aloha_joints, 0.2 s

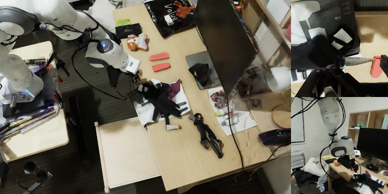R joints -31 27 17 -138 14 187 -28, 564 -140 117, 39 0 -92, 3 100 1, 68. Camera 400 -790 1202, 13 43 -89, 95 -31 -1
[-0.538, 0.467, 0.301, -2.404, 0.241, 3.255, -0.491, 0.78]

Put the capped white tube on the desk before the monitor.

[-0.338, 0.501, 0.200, -2.341, 0.285, 3.259, -0.425, 0.61]
